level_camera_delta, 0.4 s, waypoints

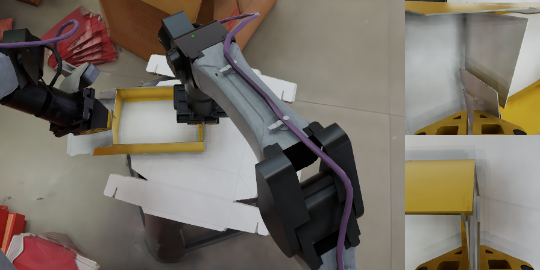R -1 674 279, 1 100 -1, 100 -1 2, 3. L -189 663 264, 59 81 0, 81 -59 3, 0. Camera 700, 0 94 34, 100 0 0

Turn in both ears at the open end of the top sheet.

R500500500500500501497 L507495498501501496500
